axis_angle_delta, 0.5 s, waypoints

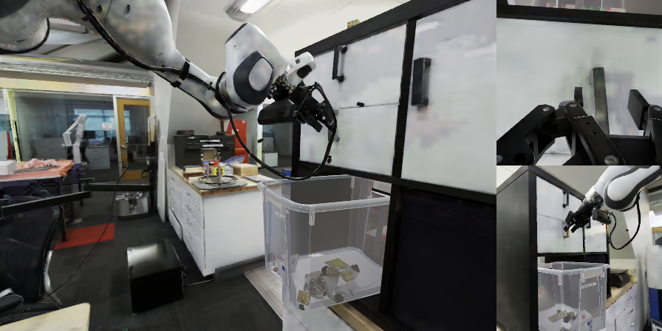R 753 32 510, 82 -1 -57, 1 100 -1, 48. Camera 234 -457 504, 48 87 -15, 88 -48 1

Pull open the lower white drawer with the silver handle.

position: 1.2 -0.6 0.7; rotation: 0.66 -0.34 -0.67 1.3; gripper: 0.0
